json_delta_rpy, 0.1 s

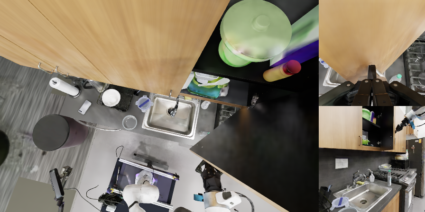R 402 -266 694, 75 10 -65, 14 -99 0, 0. Camera 460 -4 1379, 18 5 -98, 27 -96 0

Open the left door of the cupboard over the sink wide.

{"arm": {"position": {"x": 9.5, "y": 11.4, "z": 0.2}, "rotation": {"roll": 0.1, "pitch": -0.1, "yaw": -0.7}}}
